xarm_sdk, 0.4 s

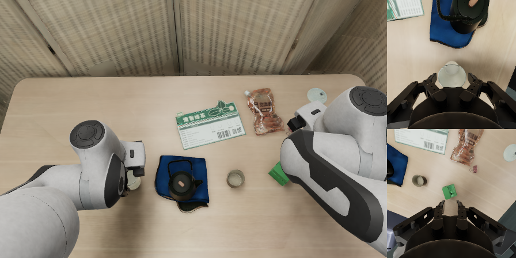R 428 -332 175, 0 0 -100, 41 -91 0, 32. L 437 183 87, 0 0 -100, -100 -5 0, 85. Camera 213 -20 903, 41 -2 -91, -6 -100 -1
right.set_servo_cartesian([427.9, -332.3, 174.7, 180.0, 0.1, 24.0])
right.set_gripper_position(318)
left.set_servo_cartesian([437.4, 182.6, 87.3, 179.9, 0.1, -86.9])
left.set_gripper_position(849)

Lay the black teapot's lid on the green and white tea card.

right.set_servo_cartesian([426.0, -303.8, 173.9, 179.9, 0.0, 25.4])
right.set_gripper_position(316)
left.set_servo_cartesian([436.6, 182.5, 87.3, 179.8, 0.1, -86.9])
left.set_gripper_position(847)
